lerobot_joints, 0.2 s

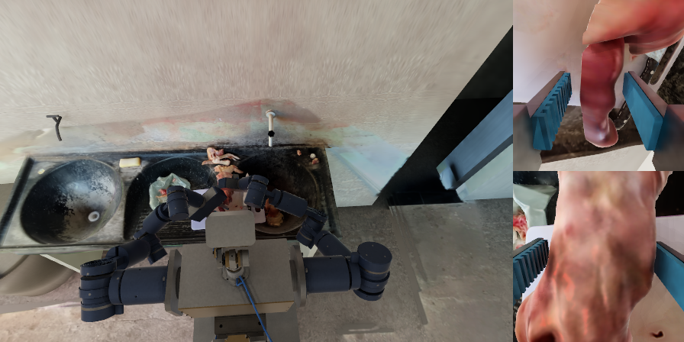R joints 150 -110 30 72 33 -80 -107, 468 52 64, 37 47 -80, 9 -88 -47, 70. L joints -119 -99 149 -120 -27 109 -106, 354 71 64, 14 -46 -88, 43 -77 47, 37. Camera -185 -44 1234, 53 -3 -85, -6 -100 0
{"right_j1.pos": 149.7, "right_j2.pos": -110.4, "right_j3.pos": 29.9, "right_j4.pos": 72.1, "right_j5.pos": 32.9, "right_j6.pos": -79.8, "right_j7.pos": -106.6, "right_grip.pos": 77, "left_j1.pos": -118.8, "left_j2.pos": -98.6, "left_j3.pos": 148.6, "left_j4.pos": -119.6, "left_j5.pos": -27.3, "left_j6.pos": 109.4, "left_j7.pos": -106.2, "left_grip.pos": 41}

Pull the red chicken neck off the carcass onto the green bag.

{"right_j1.pos": 149.7, "right_j2.pos": -110.4, "right_j3.pos": 29.9, "right_j4.pos": 72.1, "right_j5.pos": 32.9, "right_j6.pos": -79.8, "right_j7.pos": -106.6, "right_grip.pos": 34, "left_j1.pos": -118.8, "left_j2.pos": -98.6, "left_j3.pos": 148.7, "left_j4.pos": -119.6, "left_j5.pos": -27.2, "left_j6.pos": 109.3, "left_j7.pos": -106.2, "left_grip.pos": 0}
